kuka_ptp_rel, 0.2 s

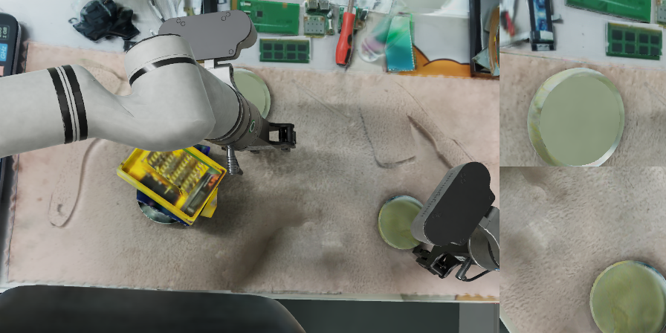R joints -9 89 -89 -110 -131 -95 131, 176 -368 15, 4 7 -100, 83 -56 0, 33. L joints -74 -118 136 59 112 55 -252, 290 -146 28, 3 -42 -91, 4 -91 42, 34. Camera 140 2 864, 14 -15 -98, 3 -99 15

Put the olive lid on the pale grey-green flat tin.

R: PTP_REL {A1 3.86, A2 1.59, A3 -2.17, A4 -0.31, A5 -1.50, A6 -1.42, A7 2.72}
R: GRIP(34.1)
L: PTP_REL {A1 0.10, A2 0.01, A3 -0.09, A4 0.12, A5 0.15, A6 0.15, A7 -0.01}
